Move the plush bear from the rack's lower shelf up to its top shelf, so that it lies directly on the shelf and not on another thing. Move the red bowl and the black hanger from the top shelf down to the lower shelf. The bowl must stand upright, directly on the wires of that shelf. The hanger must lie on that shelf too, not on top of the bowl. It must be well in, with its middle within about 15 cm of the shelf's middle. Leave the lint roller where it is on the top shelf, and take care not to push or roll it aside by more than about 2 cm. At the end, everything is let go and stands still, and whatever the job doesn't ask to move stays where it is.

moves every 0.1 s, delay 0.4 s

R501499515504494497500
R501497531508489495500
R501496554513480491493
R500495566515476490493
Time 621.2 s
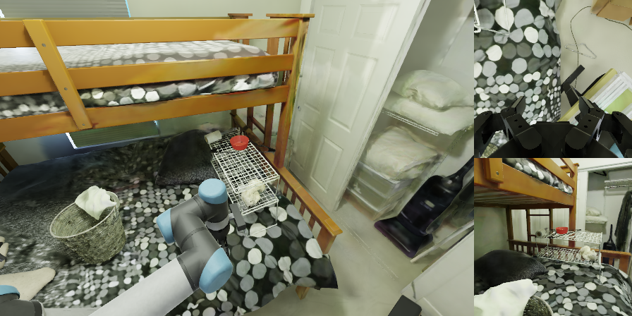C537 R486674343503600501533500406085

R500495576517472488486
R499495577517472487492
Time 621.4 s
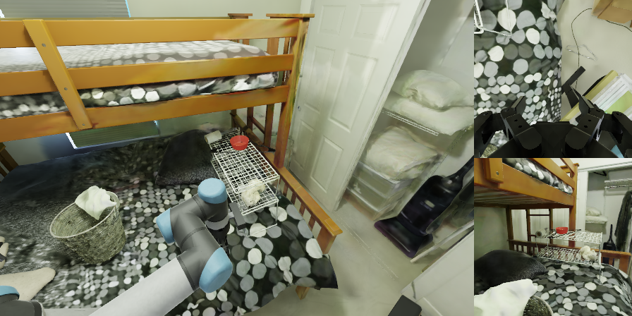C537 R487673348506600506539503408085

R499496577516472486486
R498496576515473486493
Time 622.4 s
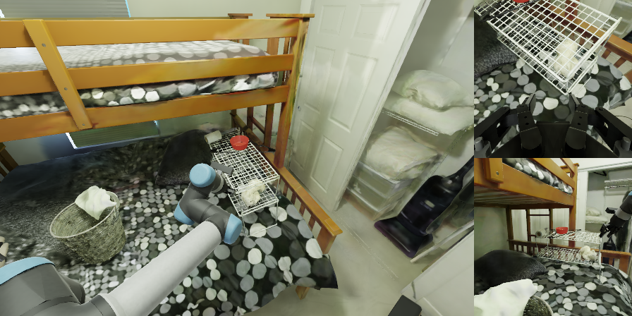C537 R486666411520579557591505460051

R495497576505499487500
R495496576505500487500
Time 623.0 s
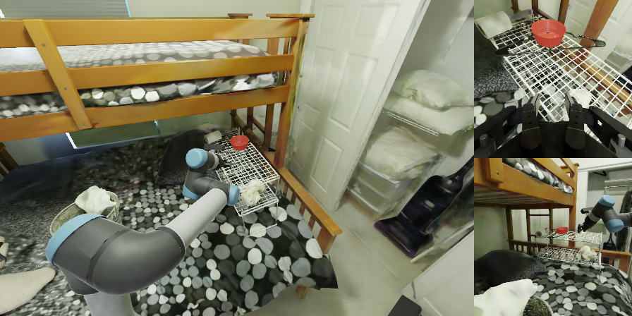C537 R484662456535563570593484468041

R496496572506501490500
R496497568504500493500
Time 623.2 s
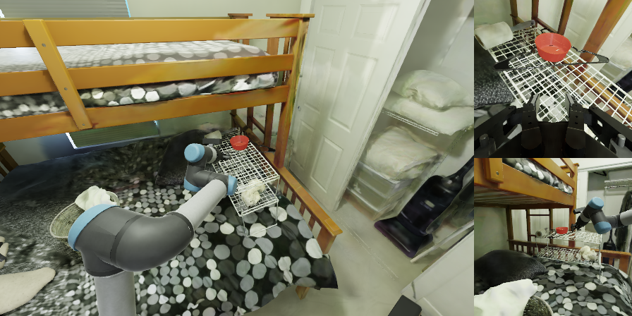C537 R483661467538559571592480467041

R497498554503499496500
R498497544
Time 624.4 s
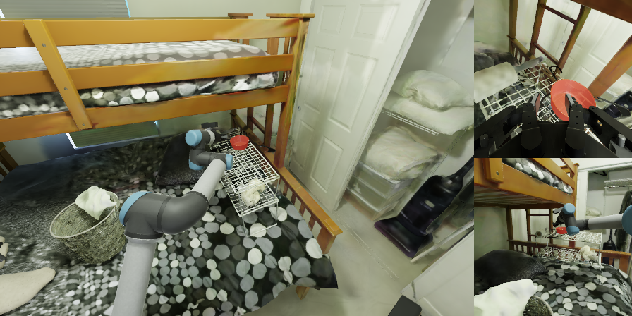C537 R482656507547544577588468464041

hold
hold
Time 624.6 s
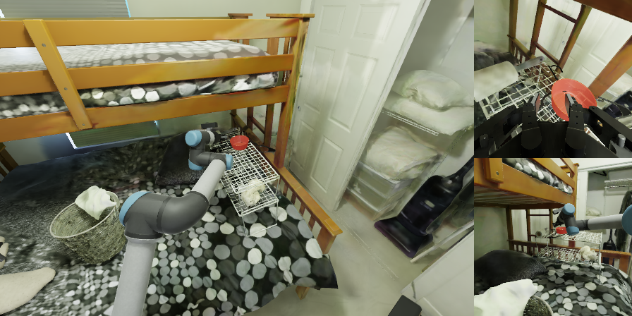C537 R482656507547544577588468465041

R506505509
R511510518
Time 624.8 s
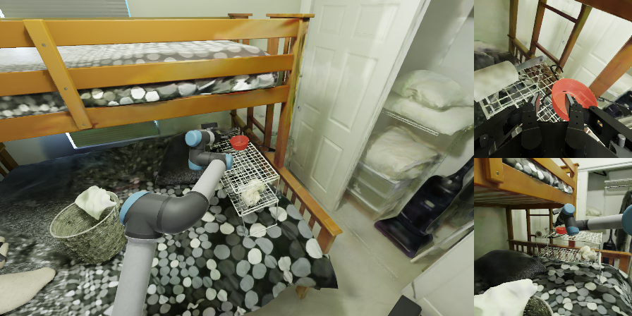C537 R481657508547544576588468465041

R518516529
R521518532
R520520527
R517520519
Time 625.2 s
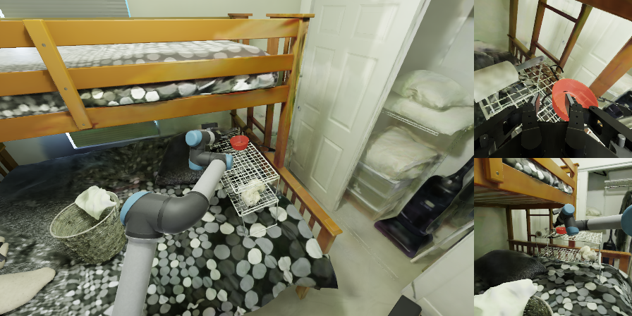C537 R482657509547544576588468465041

R513517510
R511512506
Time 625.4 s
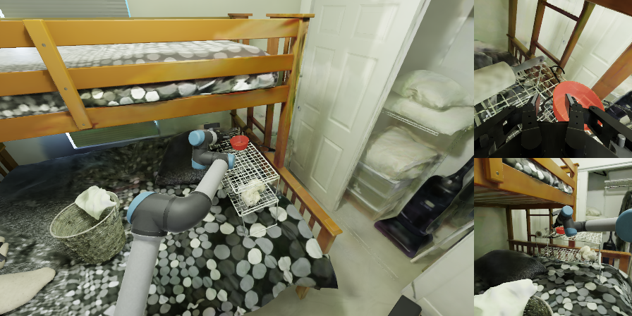C537 R486661516547544577588468465041

R507506502501500500460
R505502501501500500460
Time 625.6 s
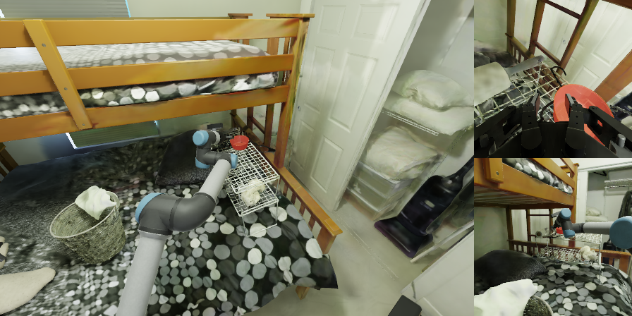C537 R488664519547544577588468465041

R504500500501500500461
R504500500500501500477
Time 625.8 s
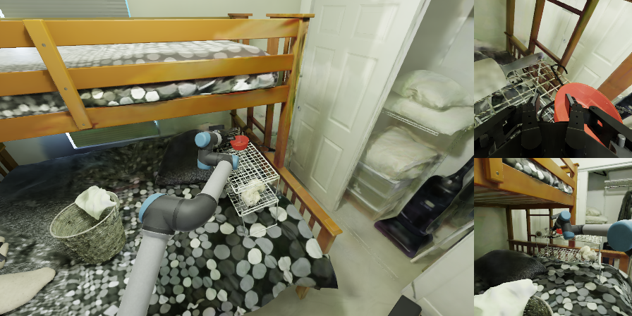C537 R490668521547545576588468465041

R504500500500501500492
R504500500500501500492
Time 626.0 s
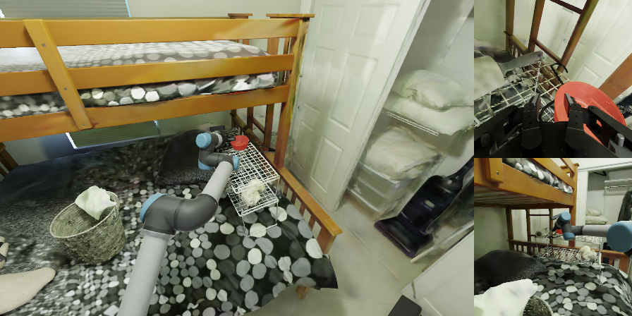C537 R490668522546544577588469465031

R502501500500500500492
hold
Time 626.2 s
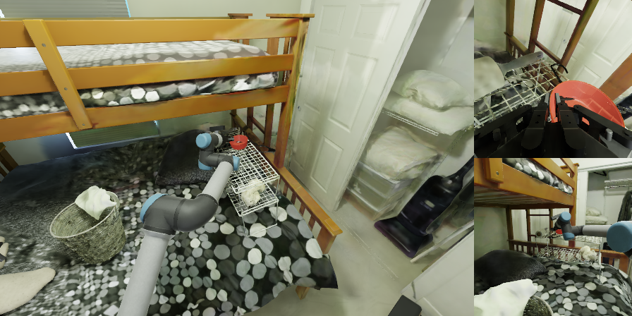C537 R490668522546544577588469465008

hold
hold
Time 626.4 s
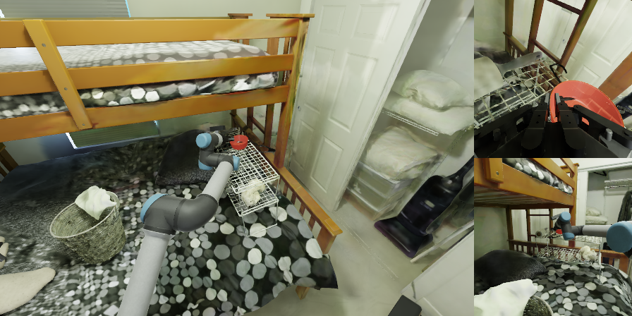C537 R491668522547544577588469464008

R497501496
R494501492
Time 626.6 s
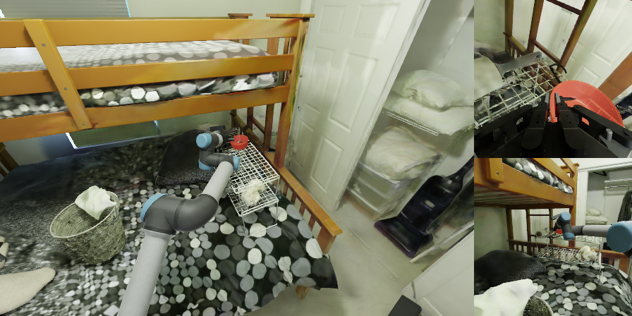C537 R491668522547544577588469464008

R487501485
R483502481
R478502477
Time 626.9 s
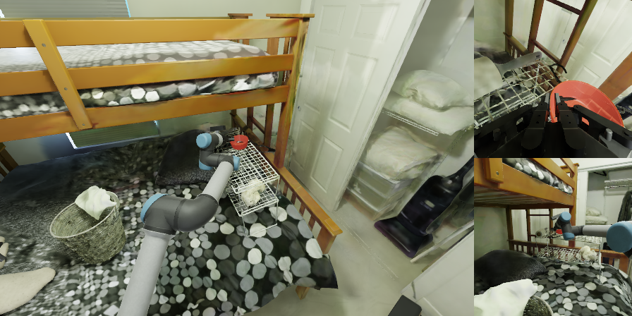C537 R491668522547544577588469464008

R476502477
R475501477
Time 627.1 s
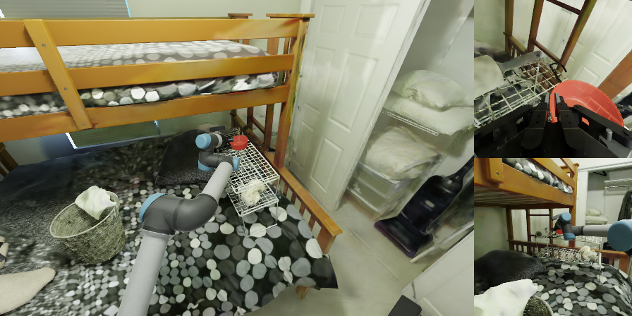C537 R490668519547544577588469464008

R476501478
R479499481
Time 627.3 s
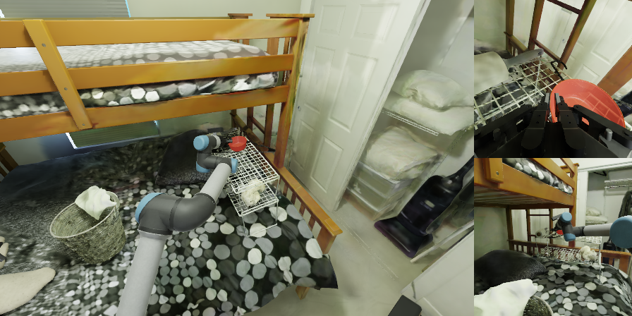C537 R487669516547544577588469464008

R481499483
R487499490
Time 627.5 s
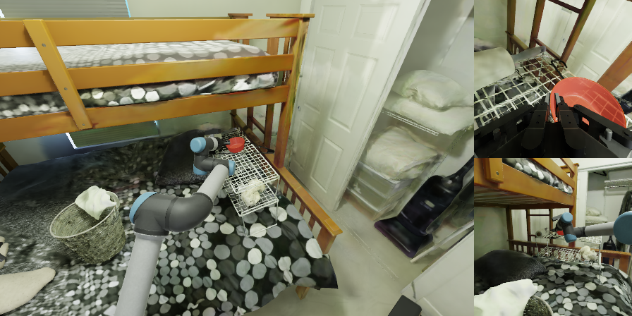C537 R483669511547544576588469464007

R491498495
R495497500
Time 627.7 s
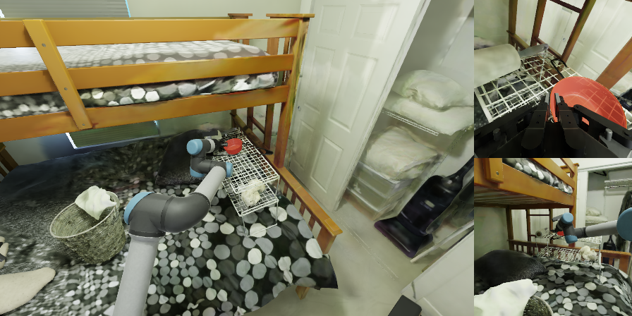C537 R480670508547544576588469464007

R495497500
R496497500
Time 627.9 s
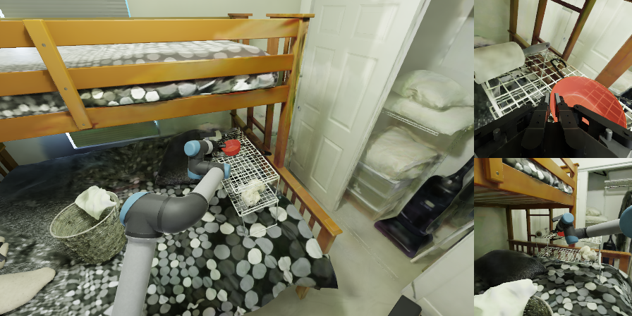C537 R478670506547544576588469464007

R497498500
R498498500
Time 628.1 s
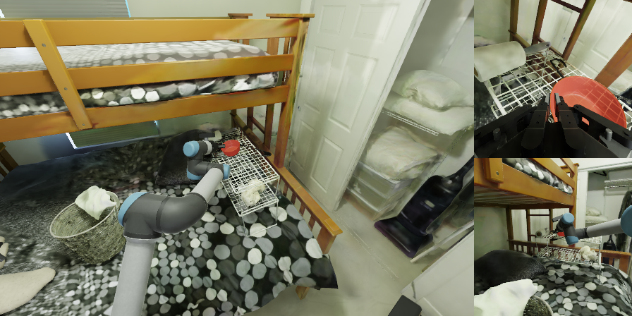C537 R478670505547544576588469464007

R499498500
R499498500
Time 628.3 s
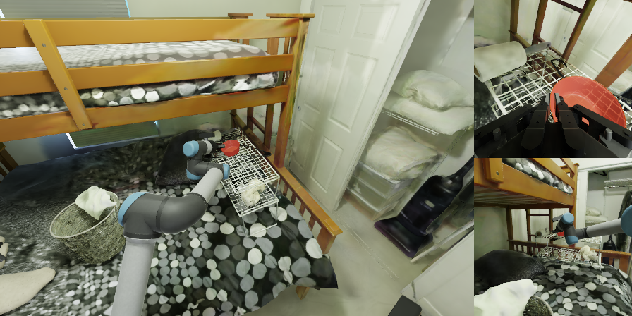C537 R477670505547544576588469464007

R500498500
R500498500
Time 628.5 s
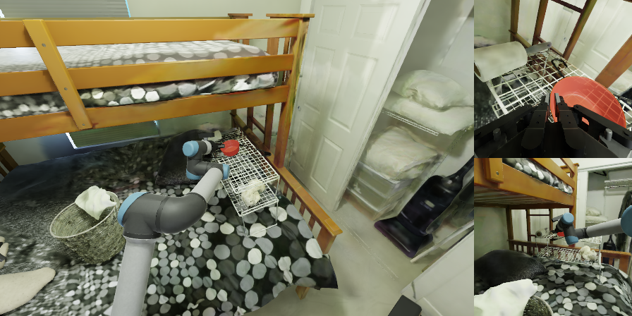C537 R477670505547544576588469464007

hold
hold
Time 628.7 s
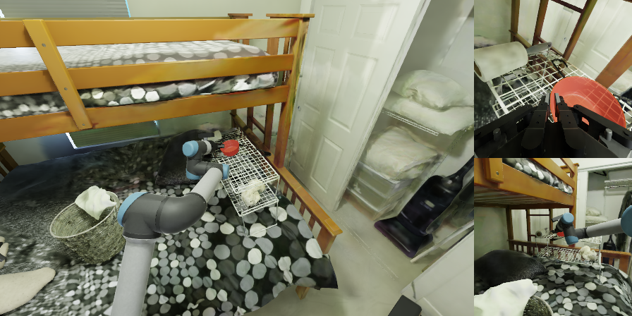C537 R476670505547544577588469464007

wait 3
R501493501
R502487502
R498474498
R495465492501501500493
R484468481502505498493
R476477475502508497493
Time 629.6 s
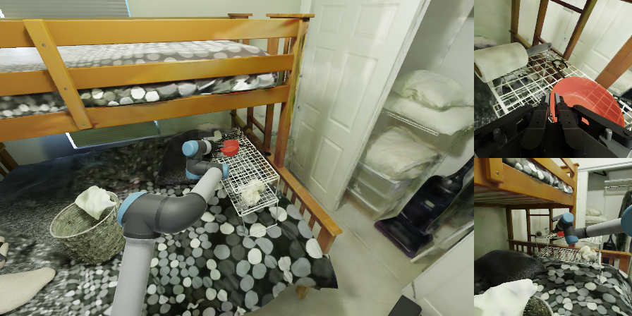C537 R476668506547544577588469464007

R462498464503512495493
R454509457503515494493
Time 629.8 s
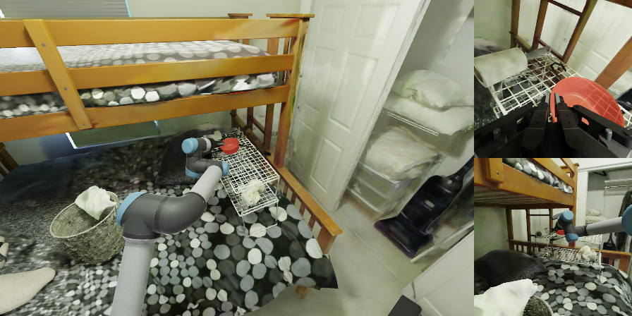C537 R476662504547544576588469464007

R449525452504517493493
R450530454505516494493
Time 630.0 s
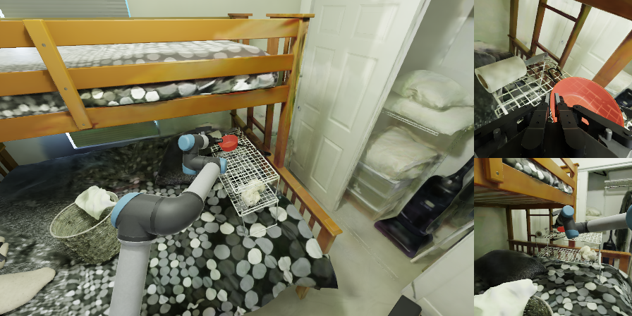C537 R473658502550543575586468461007

R458542462506512497493
R464550471507509500493
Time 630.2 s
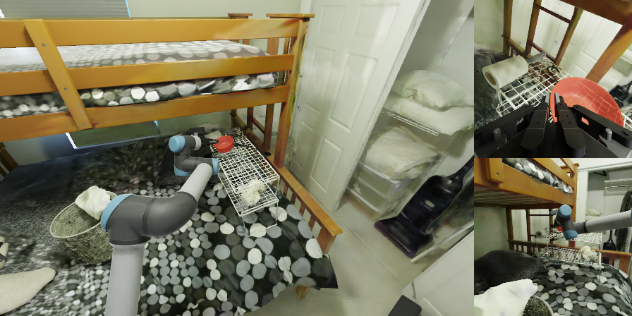C537 R464659493559539571580466452007

R479562485506504504493
R489568493507500506493
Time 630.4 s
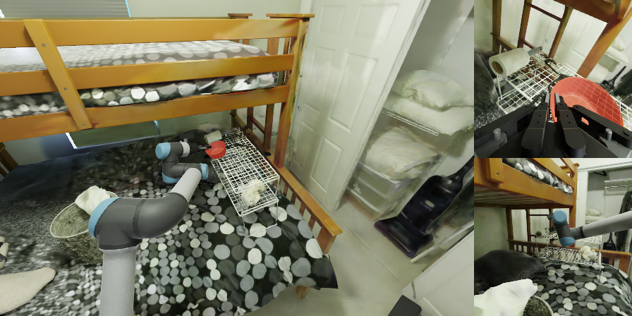C537 R457662486566535566575464444007

R508567507504493506493
R520561515502489505493
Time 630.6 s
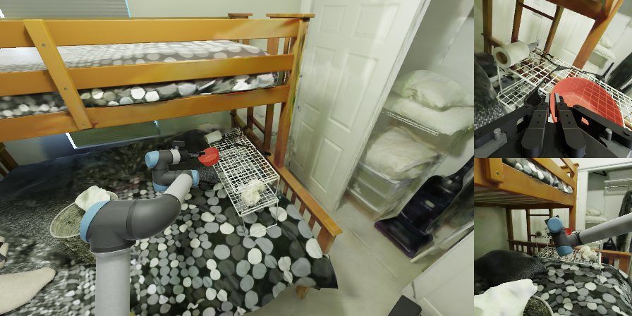C537 R449670478572531562569467436007

R538554527498485501493
R547552532497482499493
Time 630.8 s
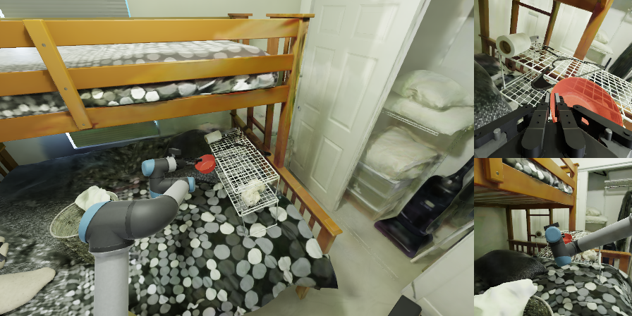C537 R446681477571530563570472434007

R553548537495482497493
R552545537495483497493
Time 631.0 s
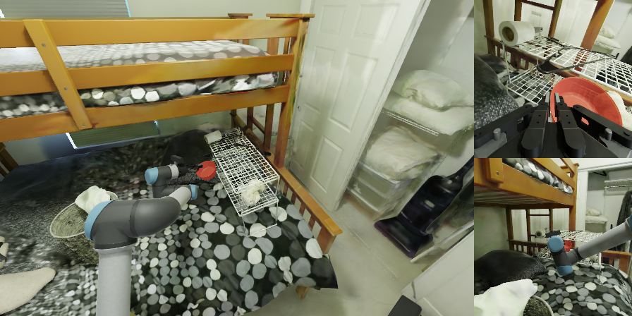C537 R447689478568531567574476437007

R544539534494489498493
R536535530495493499493
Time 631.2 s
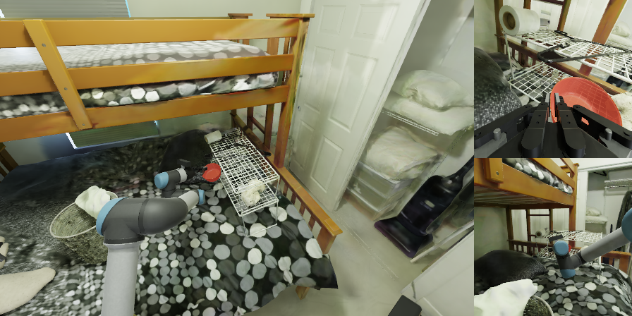C537 R456699485558532575581475447007

R524527522495498500493
R517523516496500501493
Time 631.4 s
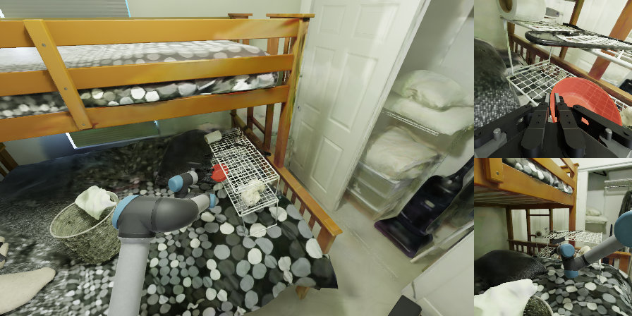C537 R465706492550533580586472457007

R509516508497501501528
R505511503499501501528
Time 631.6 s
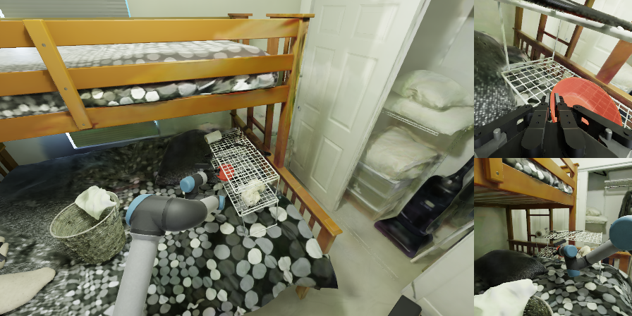C537 R471711497546535582588471463007

R503508500499500500528
R503508499499500500516
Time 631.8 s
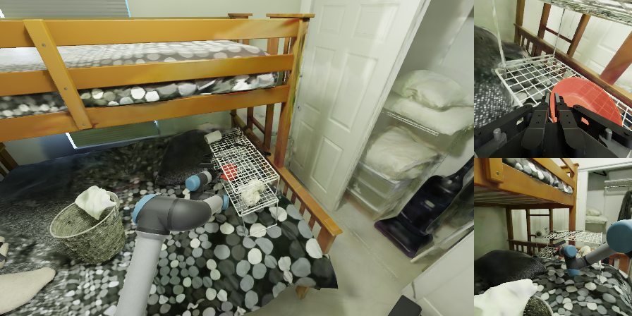C537 R474714501545537581588470464007

R503508500
R503507499
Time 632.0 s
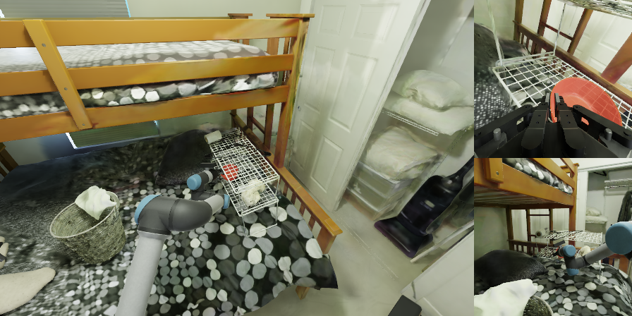C537 R475715502546537581588470464013

R502505500
R501504499
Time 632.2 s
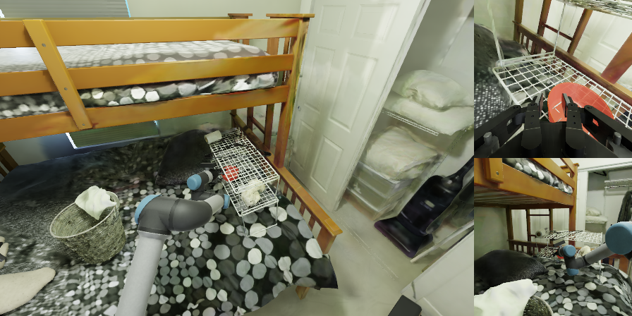C537 R475715502545537581588470464033

R501503500
hold
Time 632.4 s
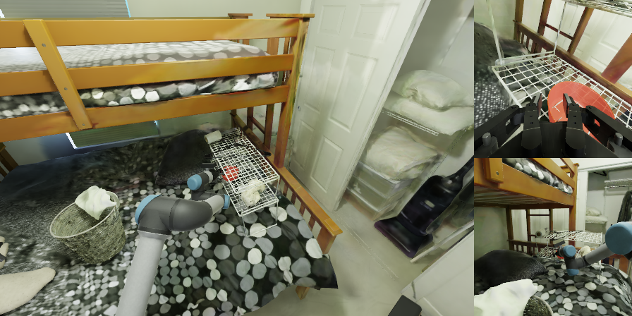C537 R475716502545538581588470464035

hold
hold
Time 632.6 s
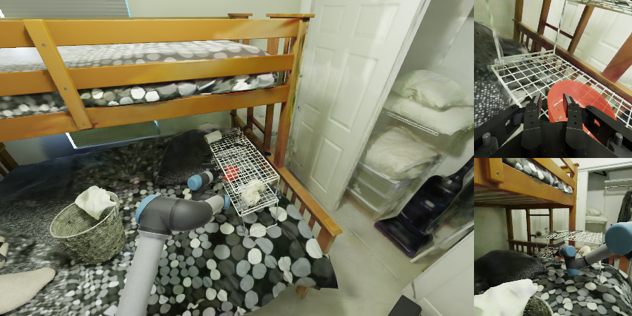C537 R475717502546538581588470464035

hold
R493493488
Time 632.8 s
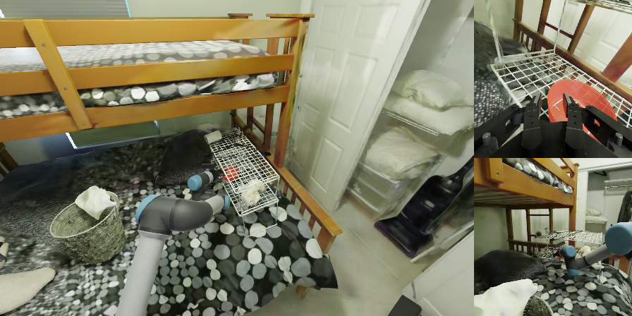C537 R476717502546538580588470464035

R486485476
R477473456
R473466446
R478466433501496501500
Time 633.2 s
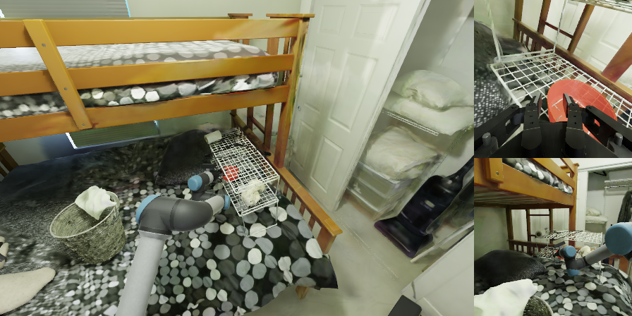C537 R475717501546538580588470464035

R487472429501493502500
R502481425501490504500
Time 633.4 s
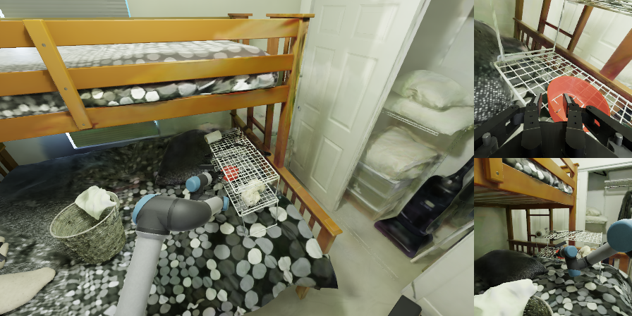C537 R472715494546539580588470464035

R510487425500490504500
R520493425500489505500
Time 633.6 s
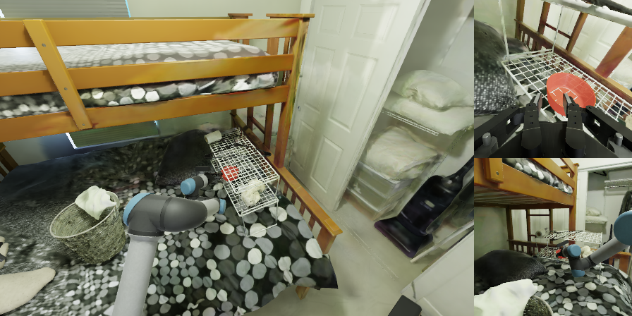C537 R469711486545539580588470465035

R522496426500489504500
R526499428500488505508
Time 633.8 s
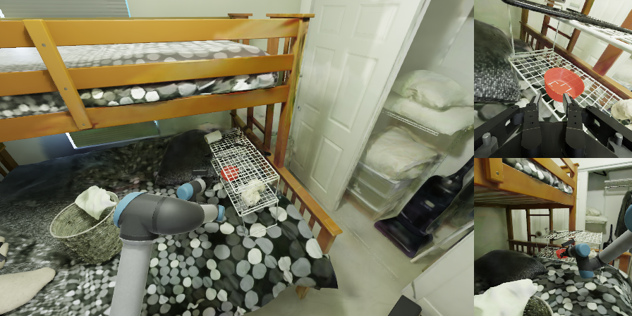C537 R467707472541540582591471469035

R527499428500488505508
R530500430499487505516
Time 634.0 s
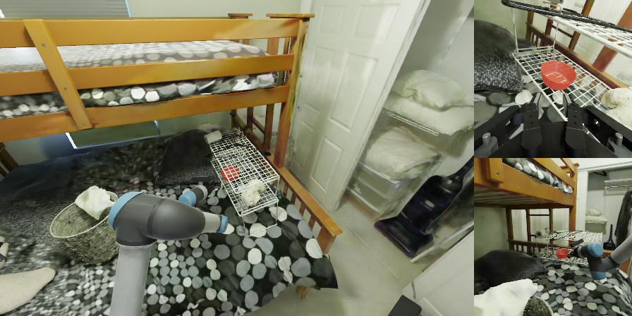C537 R470706459534541584593474475035

R532500431499487505509
R535500444499485504516
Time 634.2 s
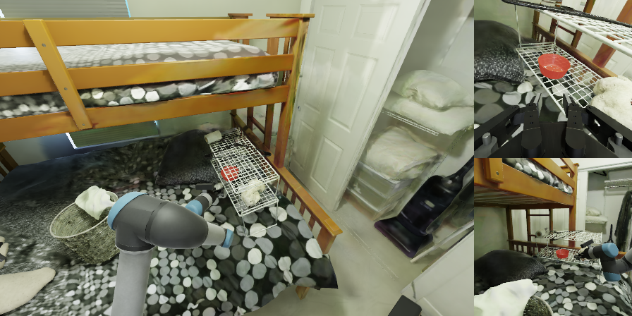C537 R474707445526543586596477482035

R537499456500485504508
R539497476500483503514
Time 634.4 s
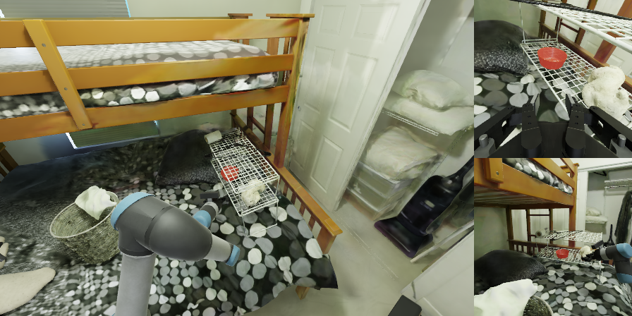C537 R479708432518545588598480490043

R540497487500483503507
R542496501501481502513
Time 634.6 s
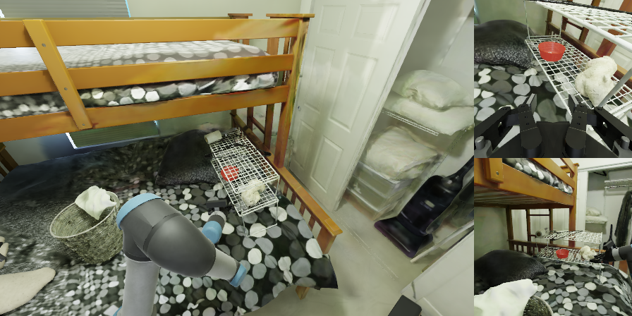C537 R485708420509546588599483499052

R542496506502481502507
R540496510503482502511
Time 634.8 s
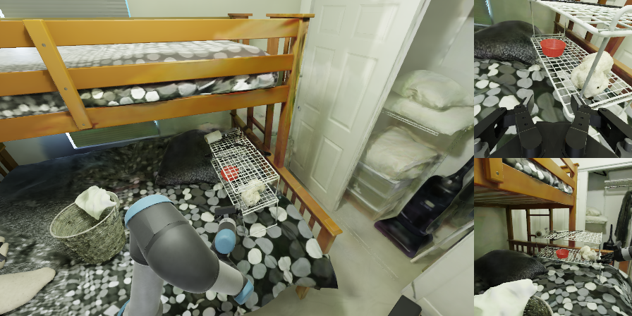C537 R494709412496547588599487511060

R538497510503484501505
R536497511503485501508
